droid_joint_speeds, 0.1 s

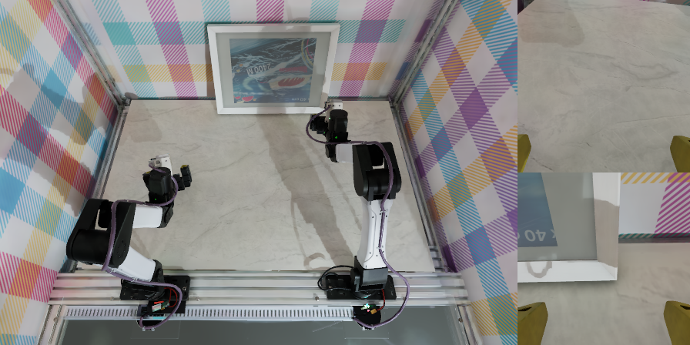R joints 5 130 77 31 4 3, 608 -262 69, 93 0 -38, 0 -100 -2, 76. L joints -7 89 21 40 -16 -8, 374 307 65, 87 18 -46, 20 -98 -1, 93. Camera -144 -10 951, 50 1 -87, 0 -100 -1

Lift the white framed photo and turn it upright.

[0.00, 0.04, 0.05, 0.00, 0.00, 0.00, 0.20, 0.00, 0.00, 0.00, 0.00, 0.00, 0.00, 0.00]
